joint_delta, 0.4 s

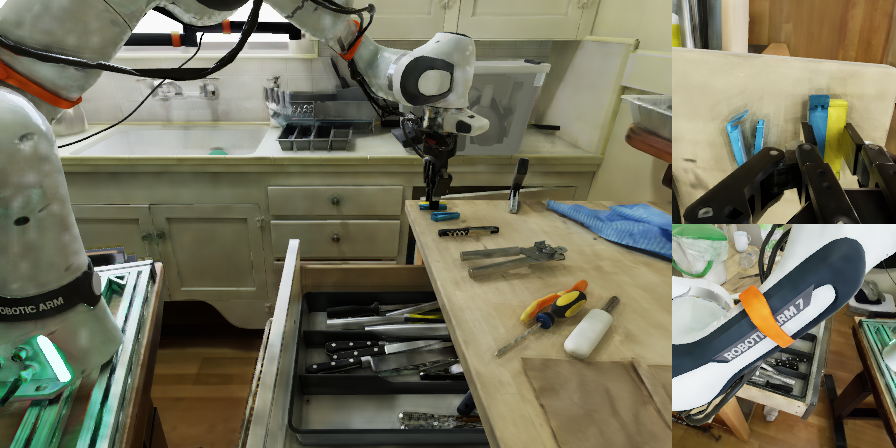R joints 26 44 -14 -81 11 123 21, 699 197 16, -1 0 -100, 20 98 0, 25. Camera 266 -548 382, 24 86 -45, 96 -26 1

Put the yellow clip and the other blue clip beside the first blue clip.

R501496498495499501501479
